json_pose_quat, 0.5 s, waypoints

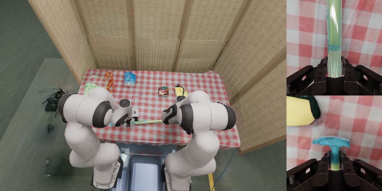R 371 -228 37, -1 -1 -100, -99 -15 2, 17. L 317 136 35, 0 0 -100, -99 -15 1, 26. Camera -136 -10 1214, 52 4 -85, 8 -100 1
{"right": {"position": [0.371, -0.228, 0.037], "rotation": [0.009, 0.758, -0.652, -0.001], "gripper": 0.017}, "left": {"position": [0.317, 0.136, 0.035], "rotation": [0.003, 0.758, -0.653, -0.001], "gripper": 0.026}}

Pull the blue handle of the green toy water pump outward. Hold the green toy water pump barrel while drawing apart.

{"right": {"position": [0.338, -0.253, 0.035], "rotation": [-0.001, 0.719, -0.695, -0.001], "gripper": 0.000}, "left": {"position": [0.324, 0.174, 0.034], "rotation": [0.000, 0.719, -0.695, 0.001], "gripper": 0.000}}
